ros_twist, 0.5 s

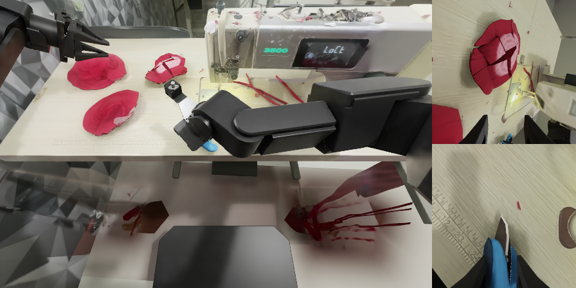R 472 96 28, 36 41 -84, 74 -67 -1, 24. L 681 334 125, 29 -80 -53, 18 -50 85, 29. Base. Camera 219 27 399, 50 1 -86, 0 -100 -1

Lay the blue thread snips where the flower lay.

right_twist: {linear: {x: 0.068, y: 0.120, z: -0.003}, angular: {x: -0.01, y: 0.01, z: 0.01}}
right_gripper: {position: 0.014}
left_twist: {linear: {x: 0.000, y: 0.000, z: 0.000}, angular: {x: 0.00, y: 0.00, z: 0.00}}
left_gripper: {position: 0.030}
cmd_vel: {linear: {x: 0.000, y: 0.000}, angular: {z: 0.000}}
